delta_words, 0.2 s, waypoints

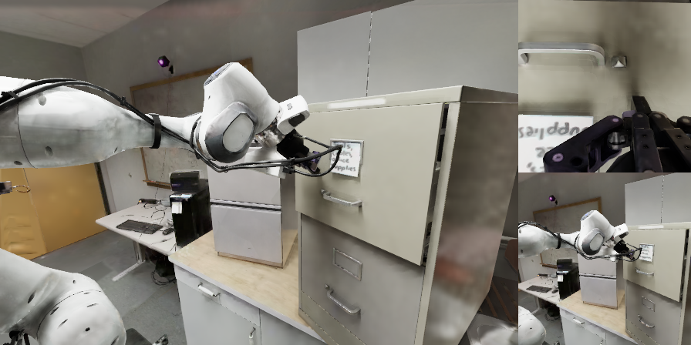R 144 138 569, 63 65 43, -56 0 83, 0. Camera 730, -1 23 97, 100 5 0

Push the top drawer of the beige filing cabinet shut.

R right 32 up 9 away 25 tipaway 0
